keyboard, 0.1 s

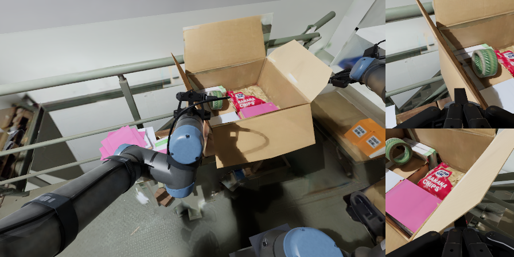R 588 502 644, -62 62 48, 61 1 79, 0. L 1 489 462, 5 51 86, 100 0 -6, 1. Camera 842, 0 80 60, 100 0 0

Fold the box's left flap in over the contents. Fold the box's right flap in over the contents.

R> a4 r2 s2 L> d5 r1 w2 x1
